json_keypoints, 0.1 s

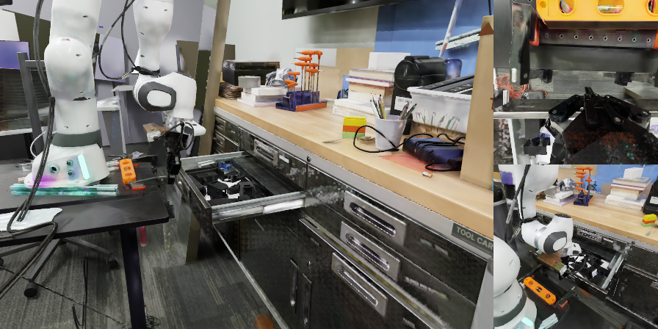R 248 22 -162, -20 -1 -98, -5 100 0, 0. Camera 135 -1100 257, 30 90 -31, 95 -32 0
{"arm": {"points": [271.1, 23.0, -44.5, 248.1, 12.3, -162.2, 247.0, 32.2, -162.2]}}

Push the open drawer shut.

{"arm": {"points": [306.7, 25.4, -56.1, 293.2, 14.7, -175.3, 292.0, 34.9, -175.2]}}
